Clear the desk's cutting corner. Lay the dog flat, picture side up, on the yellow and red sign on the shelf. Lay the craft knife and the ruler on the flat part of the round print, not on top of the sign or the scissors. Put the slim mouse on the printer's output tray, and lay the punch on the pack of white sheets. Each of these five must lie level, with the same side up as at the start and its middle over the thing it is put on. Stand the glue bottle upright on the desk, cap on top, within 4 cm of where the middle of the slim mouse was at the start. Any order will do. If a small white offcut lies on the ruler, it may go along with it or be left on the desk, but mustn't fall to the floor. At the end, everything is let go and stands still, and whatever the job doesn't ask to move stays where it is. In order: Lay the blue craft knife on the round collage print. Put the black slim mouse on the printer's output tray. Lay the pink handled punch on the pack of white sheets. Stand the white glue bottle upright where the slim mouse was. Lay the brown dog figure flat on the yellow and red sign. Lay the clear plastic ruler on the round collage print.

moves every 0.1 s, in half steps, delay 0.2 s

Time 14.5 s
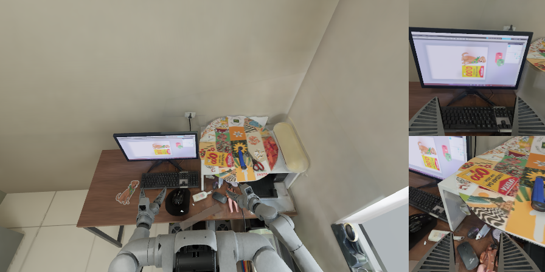C551 R540786377464563569587497549076e601737243 L425771371499540592600498502119e412727208

R482574509498478498500
R485570517500478498500
R495538518502488498500
R495536522502488498500
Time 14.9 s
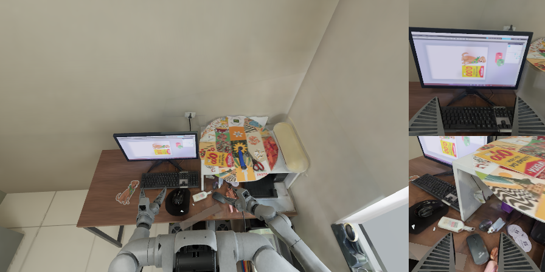C551 R535801375453564561578498562076e606734247 L425771371499540592600498502119e412727208

R487554523500484500500
R488562531502480498500
R496532530504488498500
R498530532504488498500
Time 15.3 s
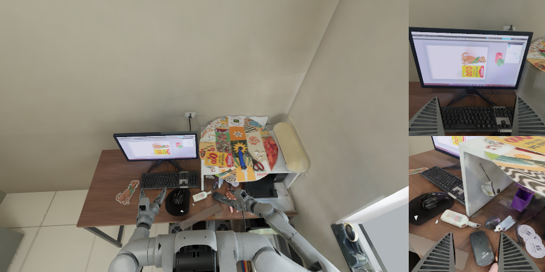C551 R532813377447565554571499571076e609735255 L425771371499540592600498502119e412727208

R489552527500484498500
R492560540502482498500
R500526540506488498500
R502518542506490498500
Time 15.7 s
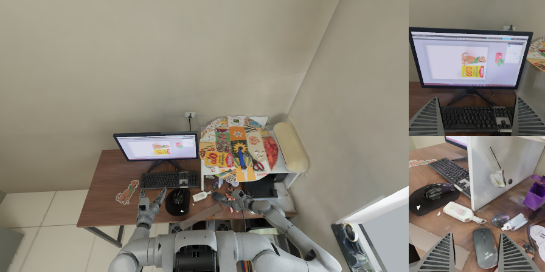C551 R528824379441566547563500578076e610738265 L425771371499540592600498502119e412727208

R493532526502488498500
R496530534504490498500
R496518534504492500500
R499512526
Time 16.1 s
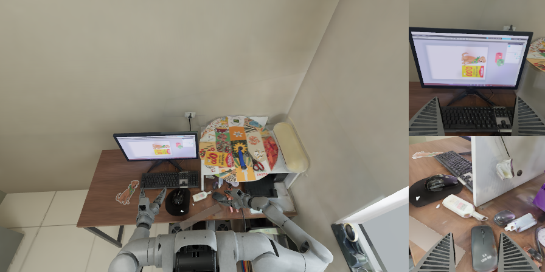C551 R527833384437566542554498584076e608743273 L425771371499540592600498502119e412727208

R499508522504498500500
R497512514502496500500
R497512512
R497508514502498500500
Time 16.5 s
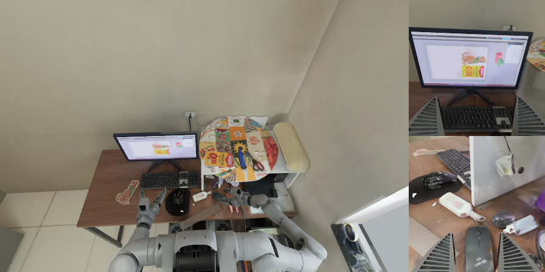C551 R526836386436565540552498586076e606747277 L425771371499540592600498502119e412727208

R497508510502496500500
R497506510
R499506512
R497508510500498500500
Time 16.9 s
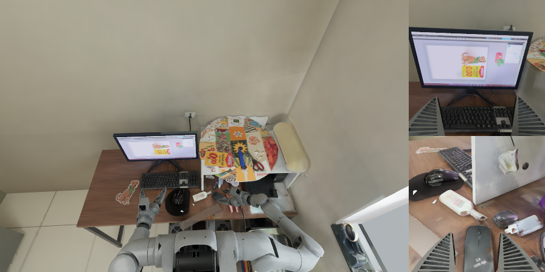C551 R526838387435565539549498587076e604749279 L425771371499540592600498502119e412727208

R498504508
R500498508
R502500504
hold
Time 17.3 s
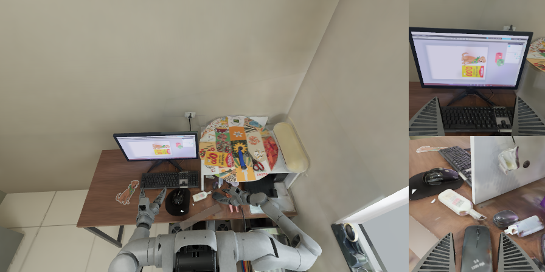C551 R525839388434565538548498587076e603751281 L425771371499540592600498502119e412727208

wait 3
R492522508500494500500
R483542511500490500500
R483540521502494500500
R483536523
R489520513502500502465
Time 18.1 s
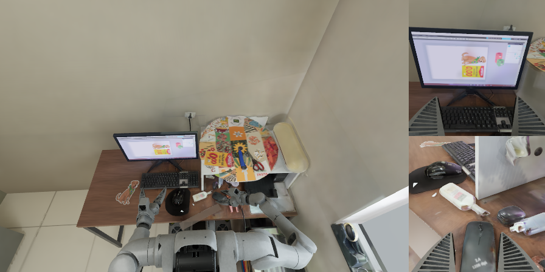C551 R523847389433566535544498590076e599754284 L425771371499540592600498502119e412727208

R495502510502500502465
R500498504500500500482
R498500502500500500483
R500500500500500500483
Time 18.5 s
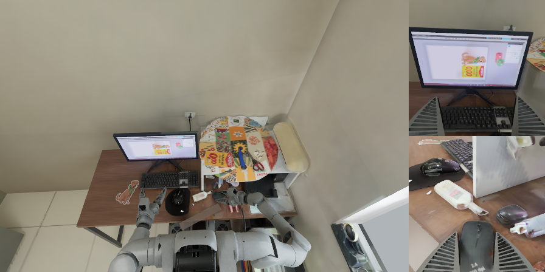C551 R522849390433565535544497590059e596757285 L425771371499540592600498502119e412727208

R500500498500500500483
R504472496
R508444496
R512440493
R515450489
